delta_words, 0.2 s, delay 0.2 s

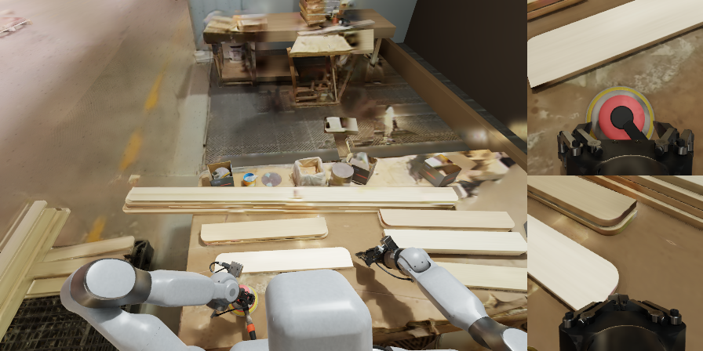R 385 1124 608, -41 76 50, 77 0 63, 0. L -113 1096 421, 11 95 29, 94 -1 -33, 87. Camera 1164, -2 71 71, 100 2 0

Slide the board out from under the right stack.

R right 0 tipaway 0 L left 2 up 3 near 1 tipaway 0 open 1
